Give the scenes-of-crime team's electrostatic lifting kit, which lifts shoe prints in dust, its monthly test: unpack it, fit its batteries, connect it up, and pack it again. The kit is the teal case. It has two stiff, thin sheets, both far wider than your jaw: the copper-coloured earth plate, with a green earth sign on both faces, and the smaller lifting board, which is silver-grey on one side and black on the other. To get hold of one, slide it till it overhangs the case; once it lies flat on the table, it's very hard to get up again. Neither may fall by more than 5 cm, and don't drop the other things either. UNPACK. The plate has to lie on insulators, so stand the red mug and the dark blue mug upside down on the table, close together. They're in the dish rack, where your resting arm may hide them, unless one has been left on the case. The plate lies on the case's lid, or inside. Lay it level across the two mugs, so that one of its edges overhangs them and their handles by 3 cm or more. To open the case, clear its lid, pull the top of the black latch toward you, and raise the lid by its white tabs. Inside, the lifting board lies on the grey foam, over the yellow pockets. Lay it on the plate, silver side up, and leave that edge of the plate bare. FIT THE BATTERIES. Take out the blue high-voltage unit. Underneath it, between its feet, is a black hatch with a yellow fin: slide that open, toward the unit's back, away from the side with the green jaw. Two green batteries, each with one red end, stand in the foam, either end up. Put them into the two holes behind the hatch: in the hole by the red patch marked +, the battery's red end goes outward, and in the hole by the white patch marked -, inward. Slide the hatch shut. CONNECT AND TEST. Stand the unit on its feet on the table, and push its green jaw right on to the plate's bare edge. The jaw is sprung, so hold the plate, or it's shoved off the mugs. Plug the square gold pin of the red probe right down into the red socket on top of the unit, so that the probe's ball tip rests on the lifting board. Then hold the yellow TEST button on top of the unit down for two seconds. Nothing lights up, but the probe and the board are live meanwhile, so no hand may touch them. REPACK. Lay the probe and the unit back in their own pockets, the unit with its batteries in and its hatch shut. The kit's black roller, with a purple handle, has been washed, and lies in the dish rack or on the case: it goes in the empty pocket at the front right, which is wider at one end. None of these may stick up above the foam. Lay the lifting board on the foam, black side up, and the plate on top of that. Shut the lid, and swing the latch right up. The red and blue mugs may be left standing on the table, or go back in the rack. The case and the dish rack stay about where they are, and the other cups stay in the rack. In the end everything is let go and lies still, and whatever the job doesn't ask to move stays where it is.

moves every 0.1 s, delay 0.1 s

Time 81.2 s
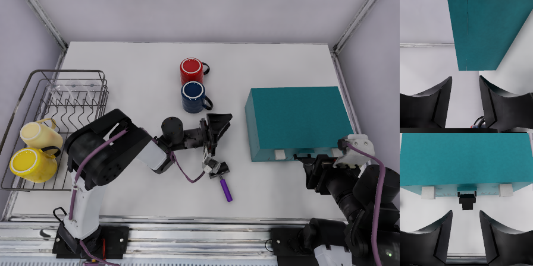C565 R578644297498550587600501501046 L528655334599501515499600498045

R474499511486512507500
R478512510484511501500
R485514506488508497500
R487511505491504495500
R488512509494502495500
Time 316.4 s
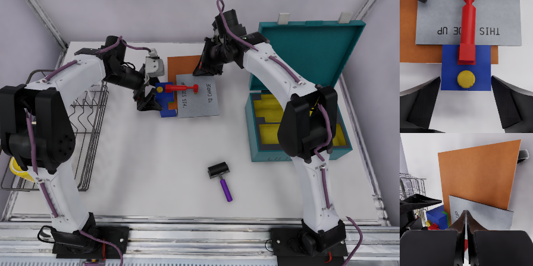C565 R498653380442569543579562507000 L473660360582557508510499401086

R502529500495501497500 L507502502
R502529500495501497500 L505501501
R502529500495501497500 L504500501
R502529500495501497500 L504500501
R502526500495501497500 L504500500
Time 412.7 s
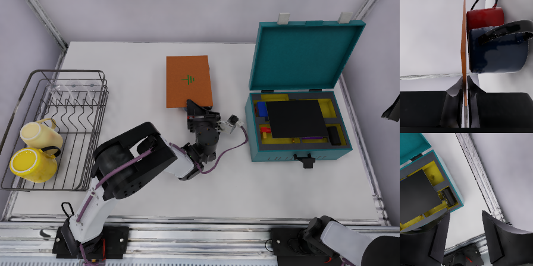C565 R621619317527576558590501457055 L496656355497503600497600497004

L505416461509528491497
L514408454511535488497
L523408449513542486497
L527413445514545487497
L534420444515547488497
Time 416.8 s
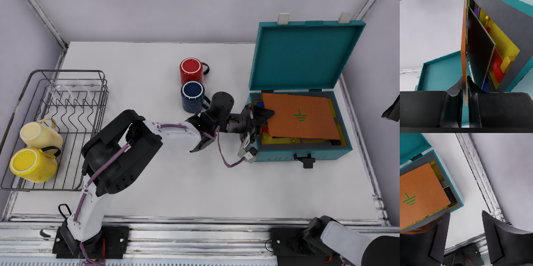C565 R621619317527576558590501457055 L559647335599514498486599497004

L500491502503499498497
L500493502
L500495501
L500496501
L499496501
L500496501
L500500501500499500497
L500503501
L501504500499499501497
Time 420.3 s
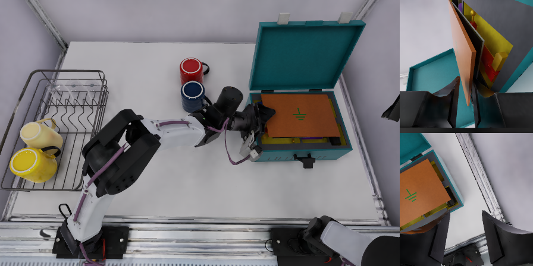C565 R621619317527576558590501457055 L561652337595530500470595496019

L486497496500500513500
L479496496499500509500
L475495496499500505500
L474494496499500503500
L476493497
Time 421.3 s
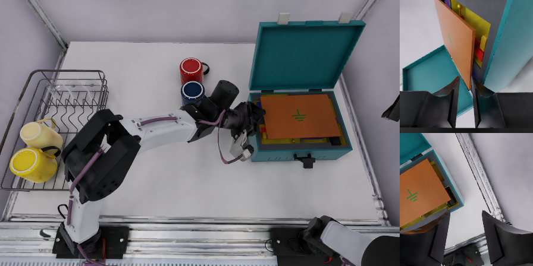C565 R621619317527576558590501457055 L552651337591542502458591497019

L492493493498503500500
L492495493498503501500
L493494493498503500500
L494493494
L496493497
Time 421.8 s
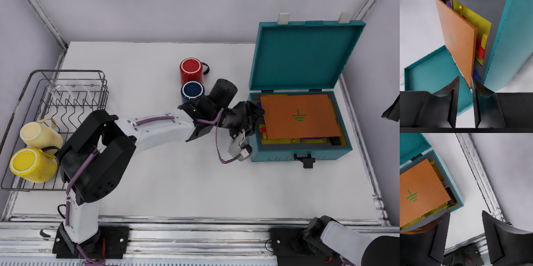C565 R621619317527576558590501457055 L551650336590543500457590497019

L498496499
hold
L500503500
L500503500
L500503500
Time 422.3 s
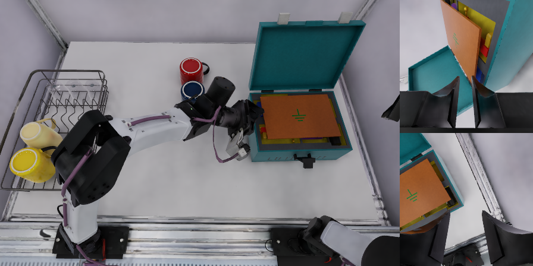C565 R621619317527576558590501457055 L550648335591542499458591497019

L500502500
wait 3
R492487525503497497500 L496492501
R484475551506494494500 L491482500
R472464572509491493500 L476473500500499497500
R466461581511491494500 L463464500501499494500
R460464575512493495500 L449463499501500490500
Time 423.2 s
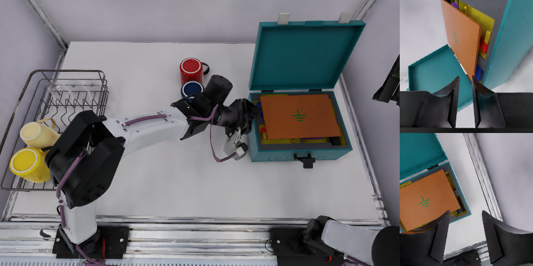C565 R615613331524573564594498467055 L546645335591542499458591496019

R455466570512494496500 L445464499502501487500
R447469564512493497500 L444467498502502485500
R442470560512492498500 L445467496503503483500
R441475552511492499500 L467472496503503486500
R441478545510492500500 L487478496503504490500
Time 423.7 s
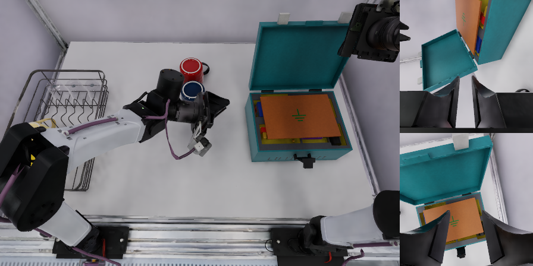C565 R593603357515564575598497482055 L522635336595531503469595494019

R444481537509492501500 L503484497502504494500
R447483532509493501500 L506493496500504497500
R451485526508493501500 L505495497500502498500
R454487522507494501500 L505495499
R458487519507494501500 L505496500
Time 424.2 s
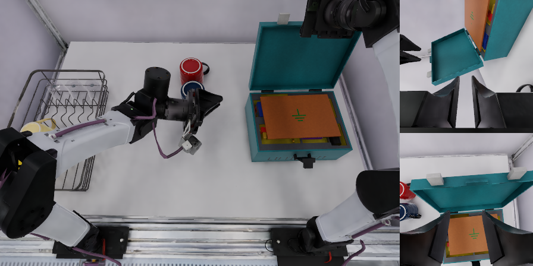C565 R571599369504558581600498497055 L519631335597525501475597496019

R460488517506494502500 L504497500
R473491512505497501500 L503498500
R485492510504499501500 L502499501
R495494507503501501500 L501499502
R498494506503502501500 L501500502
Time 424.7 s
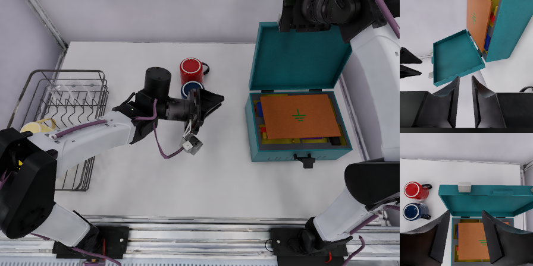C565 R560597372497556583600498504055 L520631335597524501476597497019

R498495506503502501500
R498496506503502501500
R498496506503501501500 L500502501
R497496505 L500502501
R497497503 L500503501
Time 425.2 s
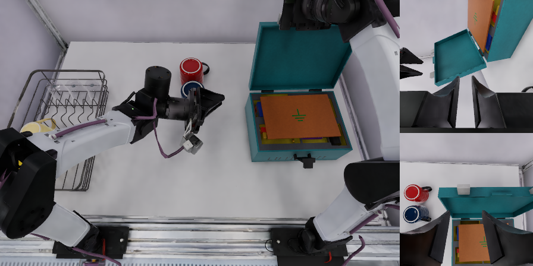C565 R560596373498554584600499503055 L520630335597524501476597497019

R498498501 L500503501
L500503500
hold
hold
hold
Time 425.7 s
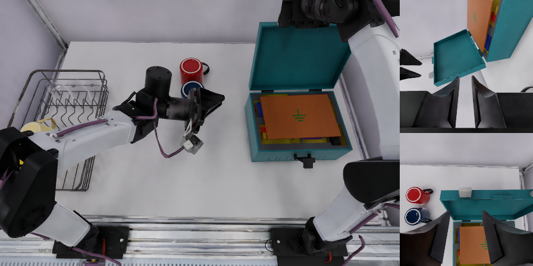C565 R559595374498553585600499503055 L520630335597524501476597497019

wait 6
R499506510
R499510519
R499511521
R499512525
R499509523
R499502522
R499500520
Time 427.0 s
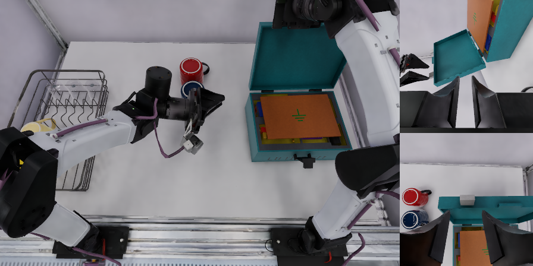C565 R558601380498555583600499503055 L520630335597524501476597497019

R500499515
R501501513
R502502512
R502503512
R502504513
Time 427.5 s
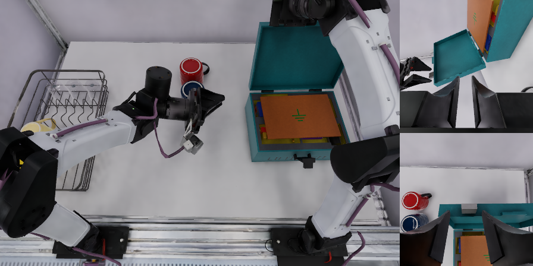C565 R557602383498554584600499503055 L520630335597524501476597497019

R502505512
R502506510
R502506508
R502505507
R502506506
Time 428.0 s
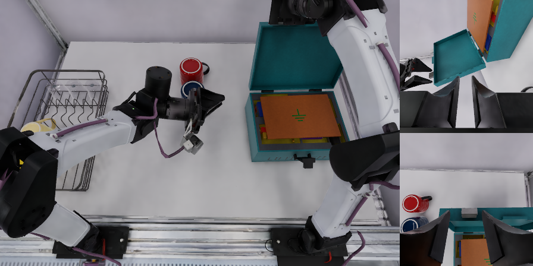C565 R557602385498553585600500502055 L520630335597524501476597497019

R502506506
R502506506
R502506505
R502502504
R501497501
R500494500
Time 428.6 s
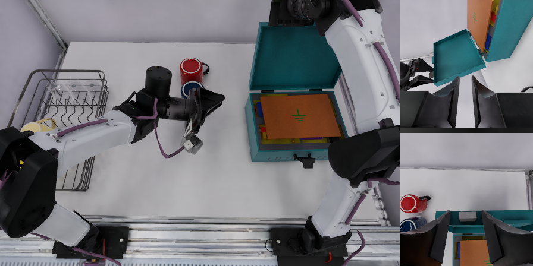C565 R558605387498554584600500502055 L520630335597524501476597497019

R500494500
R500494500
R500496500
R500497499
hold
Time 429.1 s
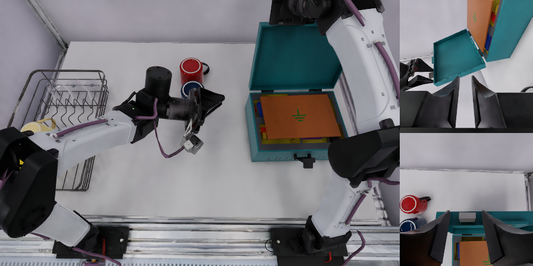C565 R558604387498553585600499503055 L520630335597524501476597497019

hold
R500500499500500500460
R500499499500500500460
R500500499500500500467
R498499499500500501485
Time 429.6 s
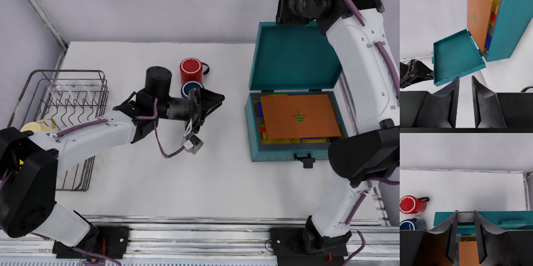C565 R559604387499553585600499502026 L520630335597524501476597497019

R498500499500500501485
R498500499500500501485
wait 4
R500496485
R501492471
R501491468501500500490
R503491457
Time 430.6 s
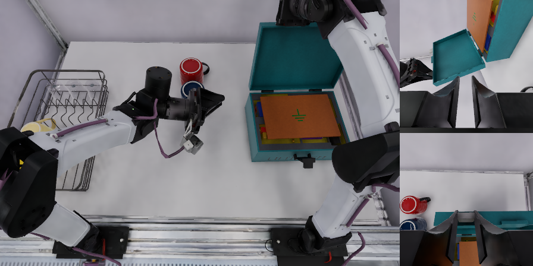C565 R559603385498551586600500503026 L520630335597524501476597497019

R502492450500501499490
R502493455
R502496450
R502499450
R502500456
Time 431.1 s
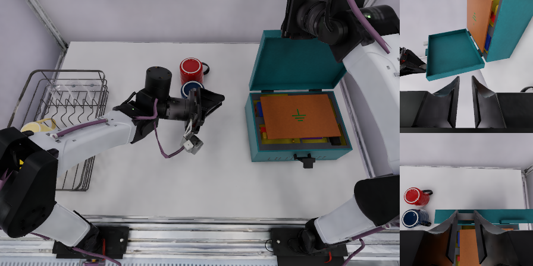C565 R559600372497548588600500503026 L520630335597524501476597497019

R502504451496501499490
R502507450496501499490
R502507455496501499490
R502511451494501499490
R502514452494501499490
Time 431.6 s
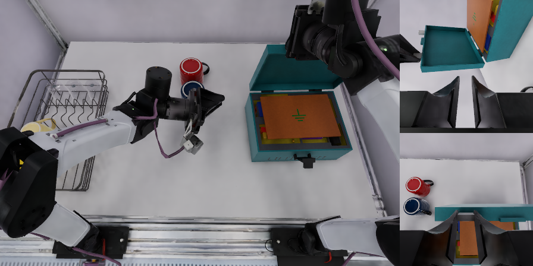C565 R559601358497548588600500503026 L520630335597524501476597497019

R502514457494501499490
R502519454492501499490
R502522454492501499490
R502521459492501499490
R503526455491501499490
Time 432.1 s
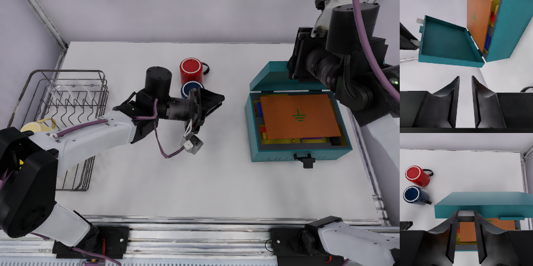C565 R560604345497549587600500503026 L520630335597524501476597497019

R503529455490501499490
R502528460490501499490
R503533459488501498490
R503536459487501498490
R503535462488501498490
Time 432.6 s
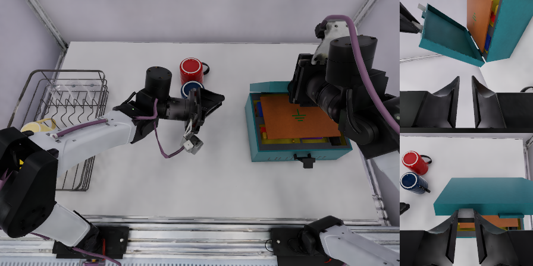C565 R560610334497552585600500503026 L520630335597524501476597497019

R503542460486501498490
R504546460485501498490
R503543464485501498490
R504549464485501498490
R504553465484502498490
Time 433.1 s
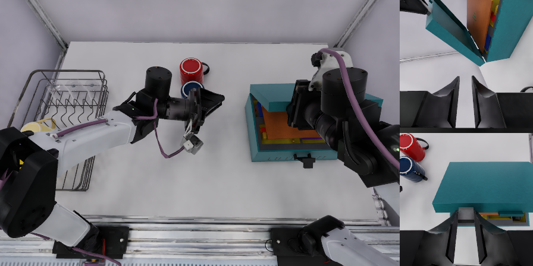C565 R560618324497555583600500503026 L520630335597524501476597497019

R504551468485501498490
R504555470484502498490
R504558472484502498490
R504555475485502497490
R504556478486502497490
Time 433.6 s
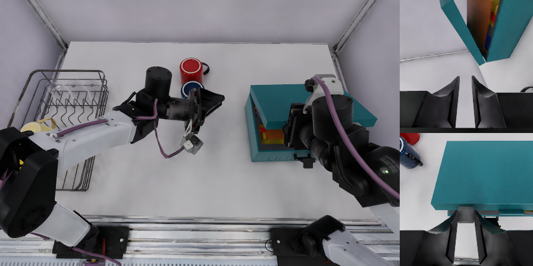C565 R560630316496560580600501504026 L520630335597524501476597497019

R504550483489502498490
R503548485491502498490
R503537489492502498490
R503530493494502498490
R503525495495502498490
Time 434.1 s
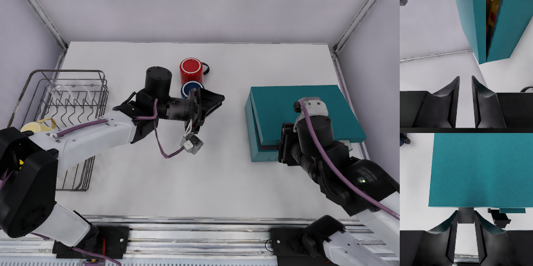C565 R560644311497567574600501504026 L520630335597524501476597497019

R503527495495502498490
R503522496496502498490
R503520496496502498490
R503519496497502498490
R503519497497502498490
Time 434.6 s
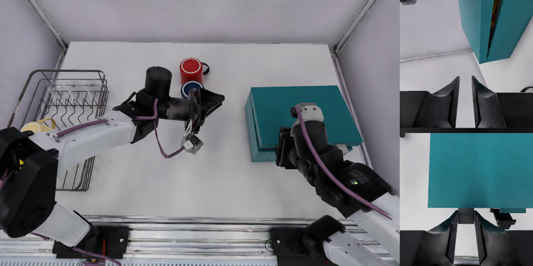C565 R560649310497568573600501504026 L520630335597524501476597497019

R503520497496502498490
R503520497496502498490
R503518497496502498490
R503515497497502498490
R503512497497502498490
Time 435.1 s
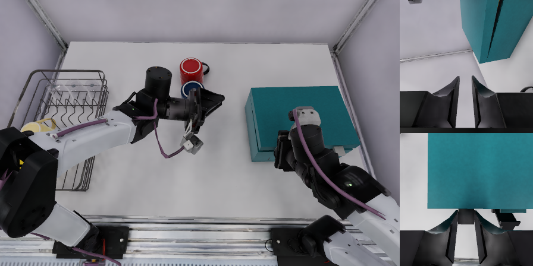C565 R560652309497568573600501504026 L520630335597524501476597497019

R503511497497502498490
R503511497497502498490
R503511497497502498490
R503509497497502498490
R503506498497501499490
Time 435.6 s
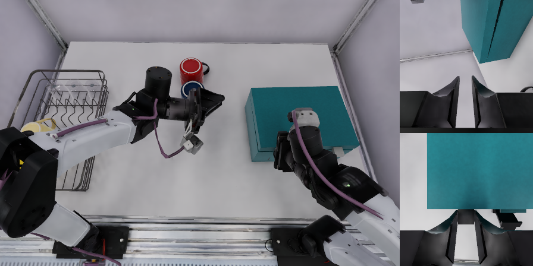C565 R560654309497568573600500504026 L520630335597524501476597497019

R503505498
R503503498
R502502498
R501502498
R501502498
R501502498
R501502498
R501502498
R501501498
R501501498
R501501498
R501501498
R501501498500500499525
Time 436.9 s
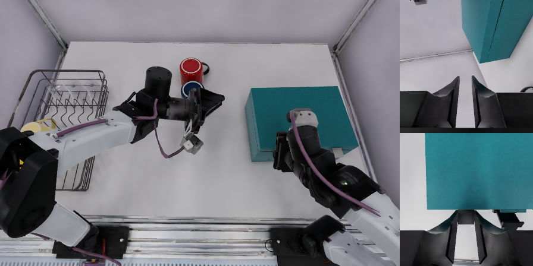C565 R560655309498569572600500503026 L520630335597524501476597497019

R501501498500500499525
R501501498500500499522
R499498502
R498496504
R498496504
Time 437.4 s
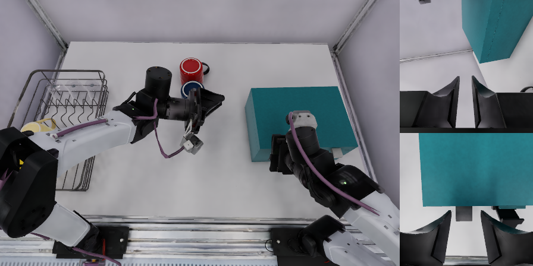C565 R561656307499572569600499503050 L520630335597524501476597497019

R499496504
R499496505
R499496505503501501500
R499496504
R500497503
R501498502
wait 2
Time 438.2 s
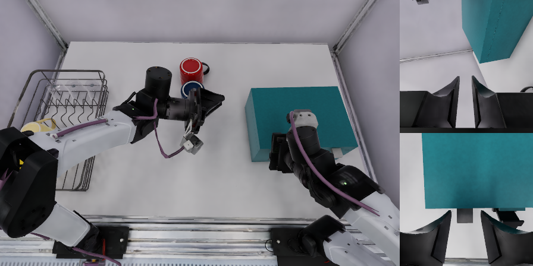C565 R561656309498570571600500503050 L520630335597524501476597497019

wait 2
R501486486500499500500
R502472472501498501500
R513460464508491503500
R524452463515485506500
R537475469516487501500
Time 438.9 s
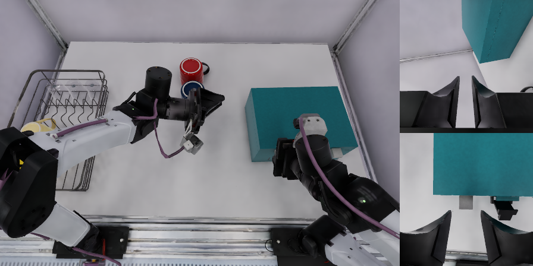C565 R562647303493564577600504506050 L520630335597524501476597497019

R538502473512488493500
R525534479500490489500
R516548484491492491500
R508542489488494496500
R505535492487496500500
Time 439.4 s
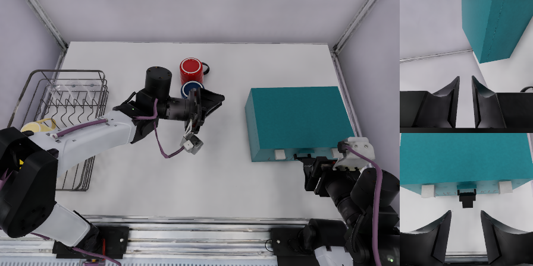C565 R581648296502552585600499498050 L520630335597524501476597497019

R500522495490496501500
R495513496493494501500
R491507498496493501500
R491504498497493501500
R491504498497493501500
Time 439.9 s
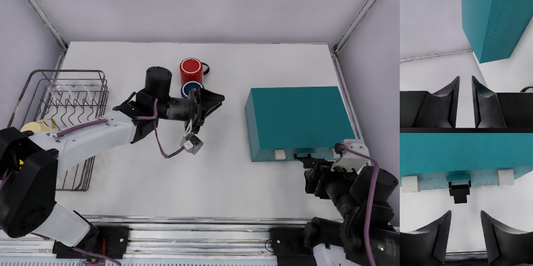C565 R583654295504558581600499496050 L520630335597524501476597497019

R492504498497494501500
R493503498497495501500
R495502498498496501500
R497501498
hold
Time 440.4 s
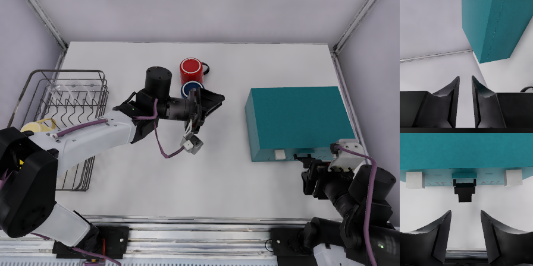C565 R581656294499560580600499502050 L520630335597524501476597497019

hold
R501498500
R502498501
R502498501
R502498501
R502498501
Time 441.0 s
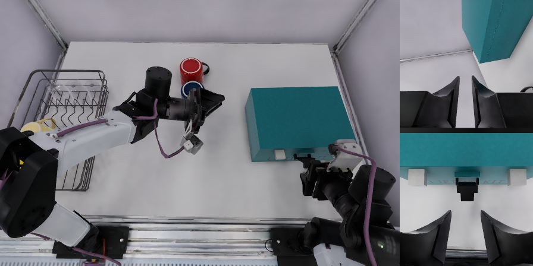C565 R581656294497561579600500503050 L520630335597524501476597497019

R501498501
R501498501
R500498501
R500498501
R500503507
R500506511
R500510515502501500500
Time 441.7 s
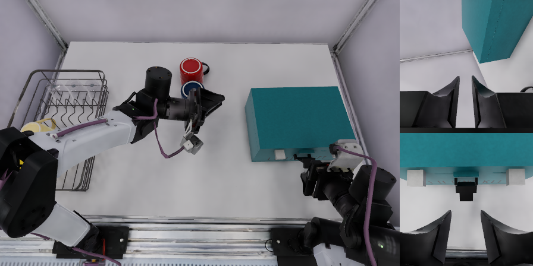C565 R581656294498560580600500503050 L520630335597524501476597497019

R500511512
R501510511
R502507511502503500500
R502508512
R501511511
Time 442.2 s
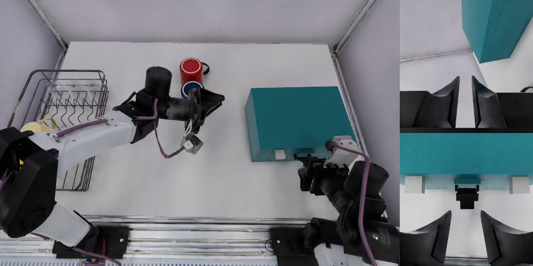C565 R581658298497559580600499504050 L520630335597524501476597497019

R502510511
R502509511
R501507508
R501505506
R501504504
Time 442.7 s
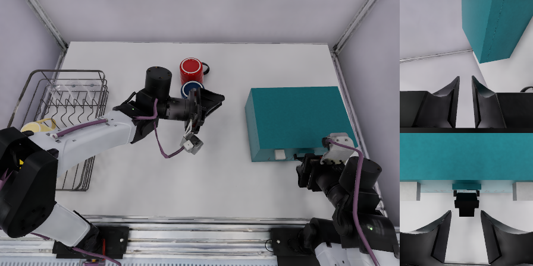C565 R581660301498560580600499504050 L520630335597524501476597497019

R501504503
R501505502
R501506501
R500505500
R500503500
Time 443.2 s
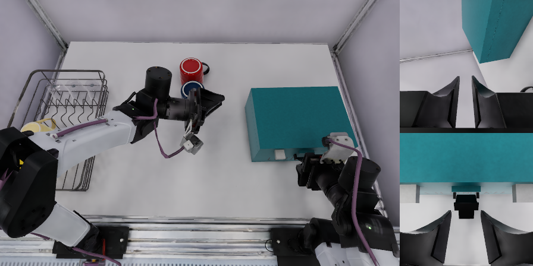C565 R581661301498559581600499503050 L520630335597524501476597497019

hold
hold
hold
hold
hold
R500501500500499500460
